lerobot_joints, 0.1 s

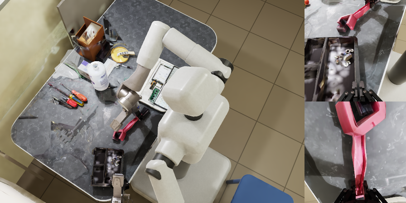R joints 99 4 -126 -99 118 58 -16, 271 -12 29, -8 -10 -99, 97 -24 -6, 14. L joints 67 34 -33 -113 -15 -16 -59, 173 286 30, 42 -71 -57, -87 -49 -3, 5. Camera -115 461 1649, 21 -33 -92, -84 -54 0
{"right_j1.pos": 98.5, "right_j2.pos": 4.0, "right_j3.pos": -126.2, "right_j4.pos": -98.7, "right_j5.pos": 117.8, "right_j6.pos": 58.3, "right_j7.pos": -16.1, "right_grip.pos": 20, "left_j1.pos": 67.1, "left_j2.pos": 34.4, "left_j3.pos": -32.8, "left_j4.pos": -113.5, "left_j5.pos": -14.7, "left_j6.pos": -16.2, "left_j7.pos": -58.6, "left_grip.pos": 7}

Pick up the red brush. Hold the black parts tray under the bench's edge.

{"right_j1.pos": 98.7, "right_j2.pos": 2.6, "right_j3.pos": -127.6, "right_j4.pos": -98.0, "right_j5.pos": 118.8, "right_j6.pos": 57.4, "right_j7.pos": -16.4, "right_grip.pos": 0, "left_j1.pos": 65.9, "left_j2.pos": 34.8, "left_j3.pos": -31.9, "left_j4.pos": -112.8, "left_j5.pos": -14.4, "left_j6.pos": -15.8, "left_j7.pos": -58.2, "left_grip.pos": 0}
